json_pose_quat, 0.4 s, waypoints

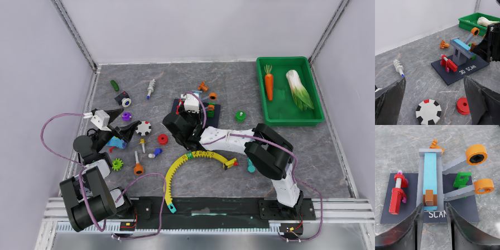R 362 37 128, 95 -19 -26, -19 -98 4, 29. L 298 277 206, 76 -63 15, -64 -77 0, 81. Camera -149 24 948, 48 4 -88, 1 -100 -4
{"right": {"position": [0.362, 0.037, 0.128], "rotation": [0.074, 0.792, -0.061, 0.603], "gripper": 0.029}, "left": {"position": [0.298, 0.277, 0.206], "rotation": [0.256, 0.615, -0.222, 0.712], "gripper": 0.081}}

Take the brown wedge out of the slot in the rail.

{"right": {"position": [0.370, 0.043, 0.131], "rotation": [0.051, 0.794, -0.072, 0.601], "gripper": 0.028}}
